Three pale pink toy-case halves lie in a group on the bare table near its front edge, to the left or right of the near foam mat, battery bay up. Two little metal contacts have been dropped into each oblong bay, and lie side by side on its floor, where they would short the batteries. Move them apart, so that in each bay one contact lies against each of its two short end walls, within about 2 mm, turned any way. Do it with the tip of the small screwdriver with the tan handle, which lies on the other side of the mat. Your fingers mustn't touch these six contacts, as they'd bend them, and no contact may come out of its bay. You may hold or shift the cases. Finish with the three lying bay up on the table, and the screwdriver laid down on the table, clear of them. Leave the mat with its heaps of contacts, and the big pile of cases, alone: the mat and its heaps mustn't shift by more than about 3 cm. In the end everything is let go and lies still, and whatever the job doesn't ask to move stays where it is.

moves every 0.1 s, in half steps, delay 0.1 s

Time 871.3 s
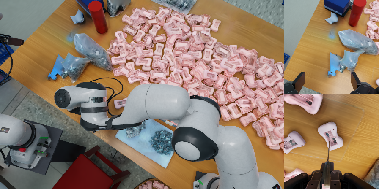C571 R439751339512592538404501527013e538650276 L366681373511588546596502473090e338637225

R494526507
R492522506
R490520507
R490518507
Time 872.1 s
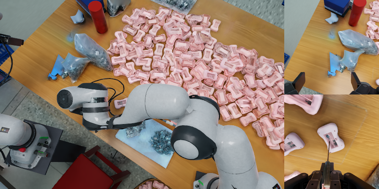C571 R439754339511592538404501527013e538652277 L366681373511588546596502473090e338637225

R494498501
R495498498
R497498497
R497498497
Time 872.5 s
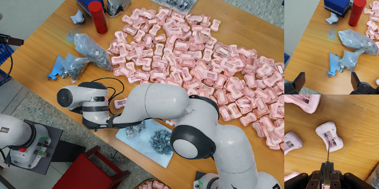C571 R439754340511592537404500528013e538652277 L366681373511588546596502473090e338637225

hold
hold
hold
hold
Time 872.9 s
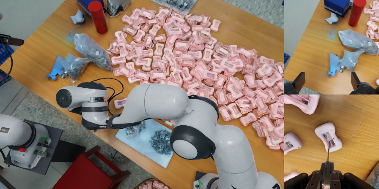C571 R438754340511592538404500527013e538652277 L366681373511588546596502473090e338637225

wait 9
R501500493
R501500488
R503500483
R504500480
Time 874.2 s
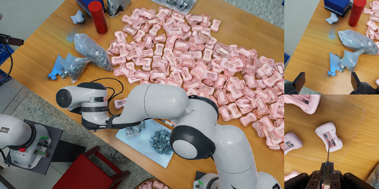C571 R438754340511592538404501527013e538653277 L366681373511588546596502473090e338637225

R507500477
R510500473
R512500473
R513498470
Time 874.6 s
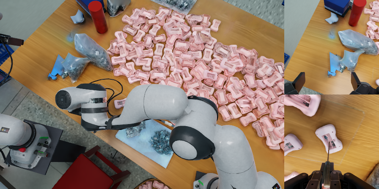C571 R437754338511592538404501526013e537652277 L366681373511588546596502473090e338637225

R515498466
R516498464
R518498467
R518498472
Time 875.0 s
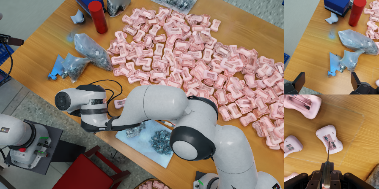C571 R437754337511592537403501526013e537652277 L366681373511588546596502473090e338637225

R518498476
R519498480
R518498481
R518498481
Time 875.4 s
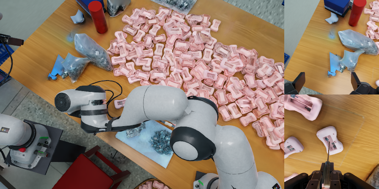C571 R437754336511592537403501526013e537652276 L366681373511588546596502473090e338637225

R518498483
R516498486
R512498492
R505500497
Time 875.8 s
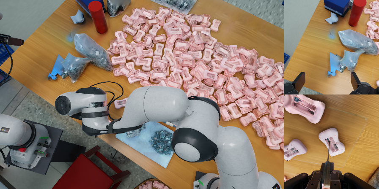C571 R439754334512592538404501528013e538650276 L366681373511588546596502473090e338637225

hold
R494500501
R492500502
R493500499
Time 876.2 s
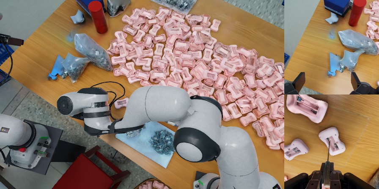C571 R440754334512592538404501527013e539649276 L366681373511588546596502473090e338637225

R494500501
R496502500
R496502502
R496502502
R496502502
R496502502
R496502502
R496502502
R496502502
R498504501
R497504499
R497504499
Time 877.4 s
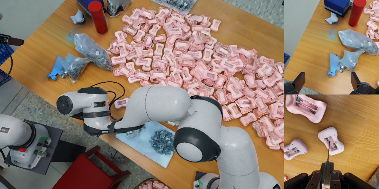C571 R440754334511592538404500528013e539649276 L366681373511588546596502473090e338637225

R497504499
R500504496
R501502493
R504500489
R505500487
R505498487
R506500489
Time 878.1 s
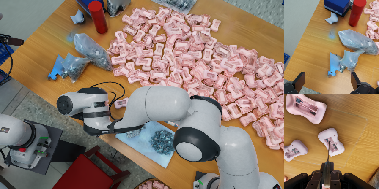C571 R439754333511592537404500528013e539649276 L366681373511588546596502473090e338637225

R507500490
R507500490
R507500490
R507500490
R507498492
R508498494
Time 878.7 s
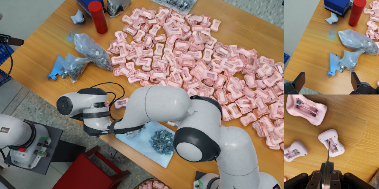C571 R439754332511592537404500527013e539649276 L366681373511588546596502473090e338637225

R509498496
R509498496
R508498498
R506498499
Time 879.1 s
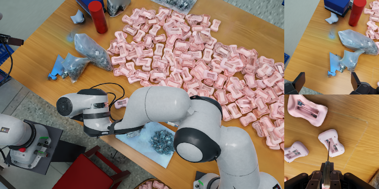C571 R439754331511592537404501527013e539648276 L366681373511588546596502473090e338637225

R505498502
R504498505
R503498505
R500498504
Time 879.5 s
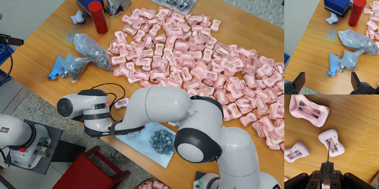C571 R440754331511592537404501527013e540648275 L366681373511588546596502473090e338637225

R499498503
R497498503
R496498502
R496498502
R496498502
R496498502
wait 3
R499480503
R499462503
R510450502
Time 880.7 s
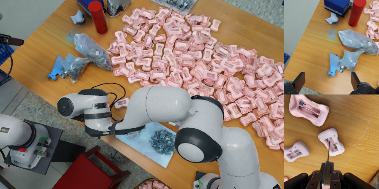C571 R440754332511592538404500527013e540647275 L366681373511588546596502473090e338637225

R523446498
R556462492501500497490
R587480488502500495490
R594496485502500495490
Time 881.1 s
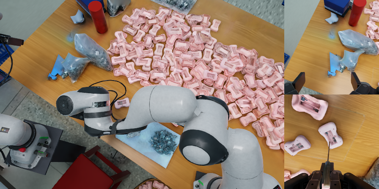C571 R442747333510591539404498528013e543643274 L366681373511588546596502473090e338637225

R594502485503500497490
R584502486
R570498485504498498490
R558494487
